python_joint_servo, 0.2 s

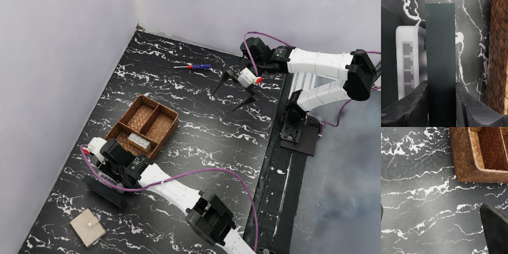R joints -9 58 37 -24 -63 -67, 270 -209 180, 46 83 -33, 86 -31 41, 90. L joints -19 133 116 -30 -6 -5, 564 131 95, 67 -12 -73, -18 -98 0, 23. Camera 193 420 1166, 14 -44 -89, -95 -31 0
right.servo_j([-0.149, 1.016, 0.646, -0.416, -1.107, -1.167])
right.gripper.move(0.090)
left.servo_j([-0.337, 2.320, 2.028, -0.526, -0.110, -0.092])
left.gripper.move(0.023)

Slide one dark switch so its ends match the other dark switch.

right.gripper.move(0.091)
left.servo_j([-0.347, 2.312, 2.053, -0.531, -0.113, -0.091])
left.gripper.move(0.000)
